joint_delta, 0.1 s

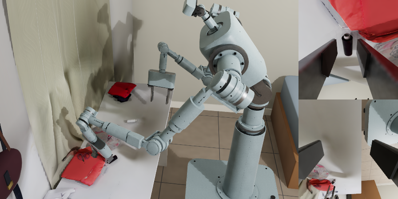R joints 148 -94 -97 -110 14 123 116, 475 -162 128, 4 24 -97, -98 17 0, 85. L joints -165 -87 115 -64 -40 101 -75, 686 266 48, -25 -32 -91, 78 -63 0, 35. Base. Head 0 66. Camera 288 1530 1298, 12 -82 -56, -99 -14 0

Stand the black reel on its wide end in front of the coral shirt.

R500500500500500500500499 L520496500479508493480500 B500500500 E500500
